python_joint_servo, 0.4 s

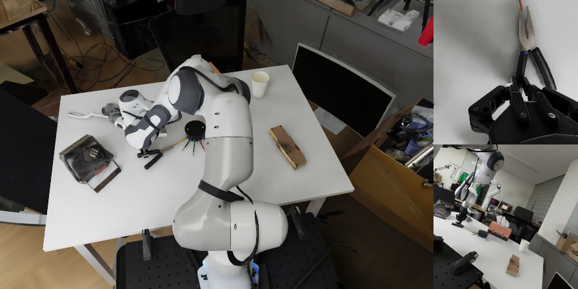R joints -4 57 33 -103 -49 145 -46, 541 300 16, 1 1 -100, -97 -25 -2, 19. Camera -303 51 1146, 61 -4 -79, -7 -100 0
arm.servo_j([-0.071, 0.987, 0.573, -1.801, -0.863, 2.539, -0.795])
arm.gripper.move(0.019)

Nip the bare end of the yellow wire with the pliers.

arm.servo_j([-0.024, 0.997, 0.531, -1.724, -0.791, 2.516, -0.517])
arm.gripper.move(0.000)
